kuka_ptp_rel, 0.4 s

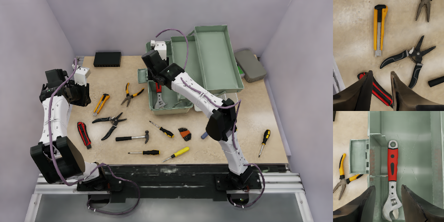R joints 47 128 128 -41 31 28, 461 51 223, 81 10 -58, 8 -99 -6, 36. L joints 20 81 69 -42 22 28, 337 377 184, 61 -17 -77, -27 -96 0, 28. Camera -161 15 972, 48 -1 -88, -1 -100 0

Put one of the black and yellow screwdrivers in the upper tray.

R: PTP_REL {A1 3.36, A2 -12.05, A3 -16.21, A4 3.76, A5 -4.67, A6 -5.28}
R: GRIP(50.8)
L: GRIP(28.1)
